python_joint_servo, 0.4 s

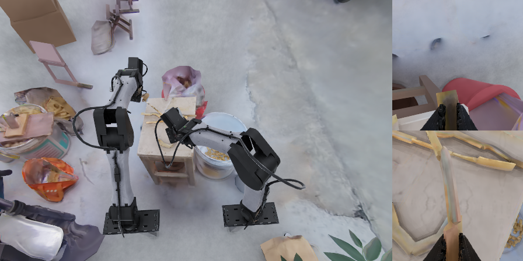R joints 44 101 67 -22 15 19, 347 44 88, 56 18 -81, 34 -94 3, 11. L joints -3 135 123 -53 -18 -85, 559 250 92, 41 28 -87, 91 -15 38, 11. Camera -126 -10 874, 51 -3 -86, -6 -100 0
right.servo_j([0.767, 1.769, 1.175, -0.389, 0.254, 0.323])
right.gripper.move(0.011)
left.servo_j([-0.058, 2.364, 2.140, -0.924, -0.314, -1.479])
left.gripper.move(0.011)

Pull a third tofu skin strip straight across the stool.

right.servo_j([0.766, 1.769, 1.175, -0.389, 0.253, 0.323])
right.gripper.move(0.000)
left.servo_j([-0.061, 2.381, 2.161, -0.930, -0.317, -1.483])
left.gripper.move(0.000)
